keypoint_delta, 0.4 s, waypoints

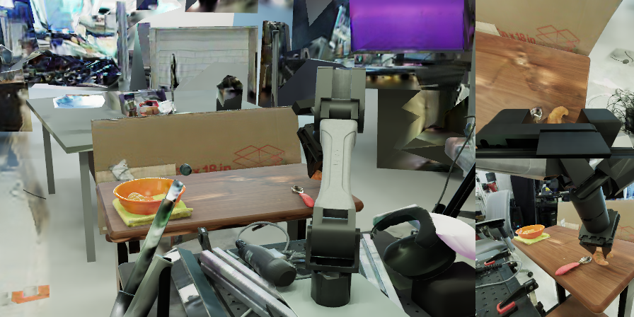R 196 456 1420, -35 77 53, 83 0 56, 25. Camera 501, 0 28 96, 100 0 0

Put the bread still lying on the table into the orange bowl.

R500487499521498518479498489
